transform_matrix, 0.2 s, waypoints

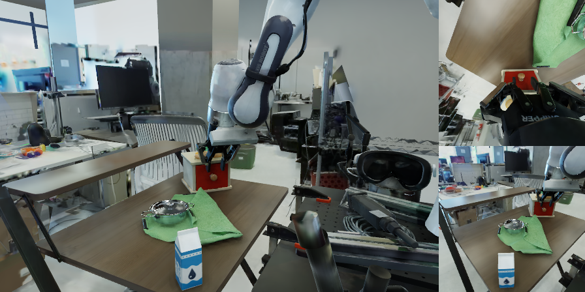R 619 -81 94, 26 -22 -94, 64 77 0, 46. Camera 165 683 356, 49 -85 -21, -87 -50 0
matrix: -0.725 0.637 0.261 0.619 0.598 0.771 -0.221 -0.081 -0.342 -0.004 -0.940 0.094; gripper: 0.046

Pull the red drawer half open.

matrix: -0.724 0.638 0.261 0.617 0.599 0.770 -0.221 -0.080 -0.342 -0.004 -0.940 0.094; gripper: 0.047
